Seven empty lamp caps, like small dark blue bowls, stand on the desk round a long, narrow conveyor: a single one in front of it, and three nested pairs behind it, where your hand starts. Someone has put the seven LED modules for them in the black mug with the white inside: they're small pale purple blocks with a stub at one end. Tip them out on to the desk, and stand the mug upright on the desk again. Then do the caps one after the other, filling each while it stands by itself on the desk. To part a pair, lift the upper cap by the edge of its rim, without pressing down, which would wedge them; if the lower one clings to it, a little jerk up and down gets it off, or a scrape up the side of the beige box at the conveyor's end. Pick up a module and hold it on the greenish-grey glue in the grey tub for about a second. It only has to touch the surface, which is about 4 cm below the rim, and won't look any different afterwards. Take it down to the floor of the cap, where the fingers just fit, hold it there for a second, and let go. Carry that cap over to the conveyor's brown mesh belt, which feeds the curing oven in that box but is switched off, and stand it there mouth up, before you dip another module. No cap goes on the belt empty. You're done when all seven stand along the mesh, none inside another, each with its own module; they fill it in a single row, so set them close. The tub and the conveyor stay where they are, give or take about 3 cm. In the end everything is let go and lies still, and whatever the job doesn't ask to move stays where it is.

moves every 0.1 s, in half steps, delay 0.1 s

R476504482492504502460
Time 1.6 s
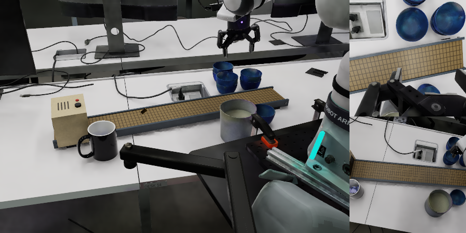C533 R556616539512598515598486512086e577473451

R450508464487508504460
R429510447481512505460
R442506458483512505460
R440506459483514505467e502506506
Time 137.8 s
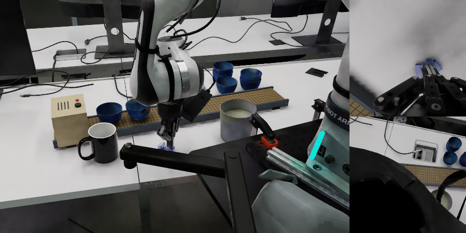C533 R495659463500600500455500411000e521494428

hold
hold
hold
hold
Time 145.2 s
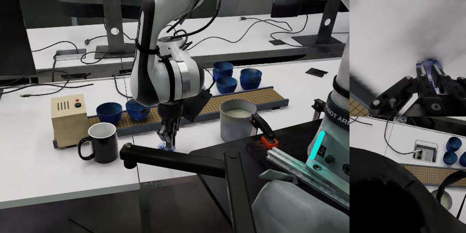C533 R495659464500600500457500410015e521494428

hold
hold
hold
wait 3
R498506501500500500514
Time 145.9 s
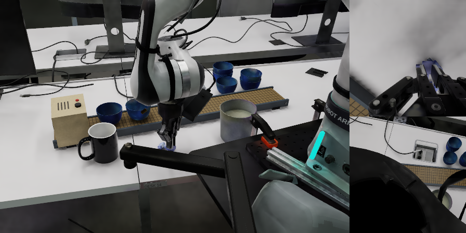C533 R495659463500600500456500410015e521494428

R498508501500500500508
R498512501500500500508
R498514501
R498514501
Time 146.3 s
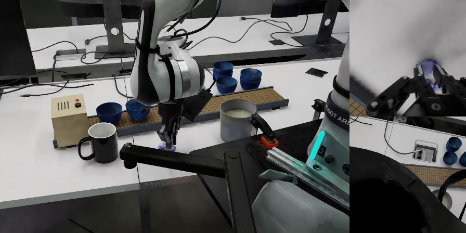C533 R495659463500600500456500410023e521494428

R498514501
R498514501
R498514501
R498514501
R496512501
R495510504
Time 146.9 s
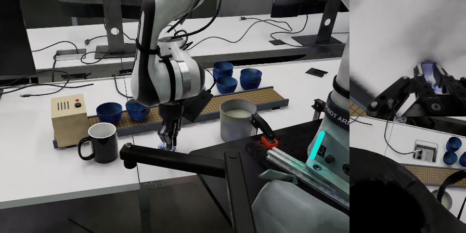C533 R496659463501600499456500410023e521494428

R491506507
R492504508
R495502505
R499500504
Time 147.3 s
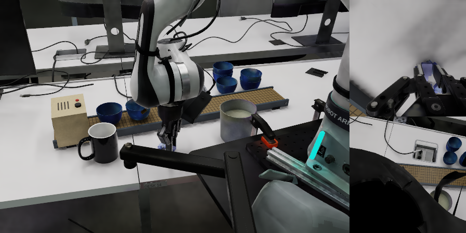C533 R495660463501600499456500410023e521495428

hold
hold
hold
hold
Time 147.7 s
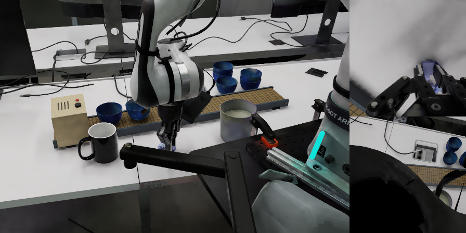C533 R495660464500600500456500410023e521496429

hold
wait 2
R502498499500498500476
R502498499500498500476
R502498499500500500479
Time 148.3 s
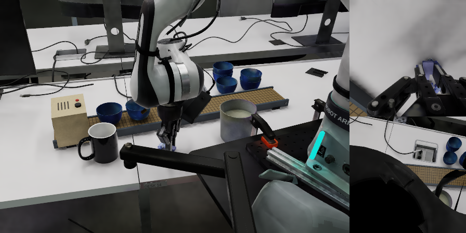C533 R495660464500600500456500410018e521496429

R502498499500500500484
R501498498500500500484
R501498498500500500484
hold
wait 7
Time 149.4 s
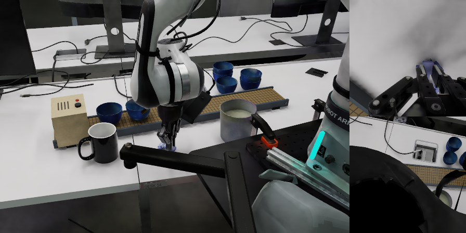C533 R495660463500600500456500410016e521496429

hold
hold
hold
R502474499
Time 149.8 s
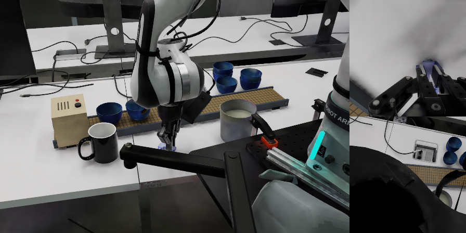C533 R495660463500600500456500410016e521495429

R504450501
R528428511
R550412521500504500490
R584404532
R607400538496506499490
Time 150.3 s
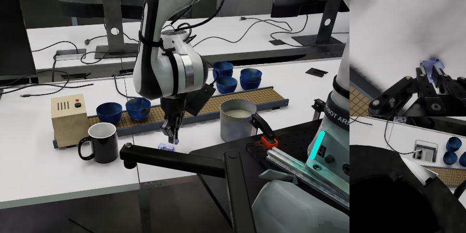C533 R498653466500600502455501411016e525489428

R608408538496504499490
R600418532494504500490
R588428525494502502490
R558448513
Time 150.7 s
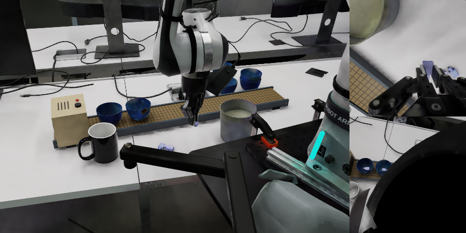C533 R514642473500600502452502412016e534478430

R556454513496500501490
R559456517496502499490
R569454524
R555460520
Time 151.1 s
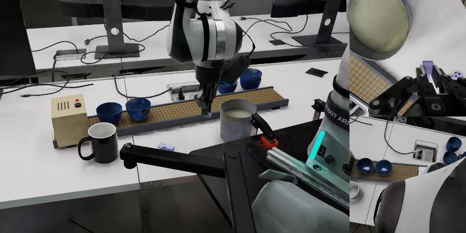C533 R522637476500600502450502413016e540473431

R558462523494500502490
R565464525495500504490
R573466529497502503490
R578474532
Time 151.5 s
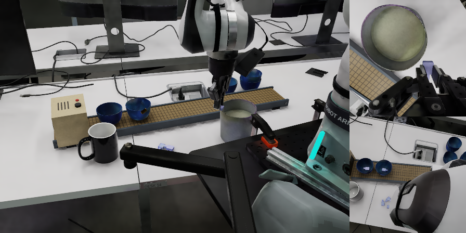C533 R532633480501600501449502414016e546469432

R578482534496502501490
R566498529
R555512526
R539532520497500503490
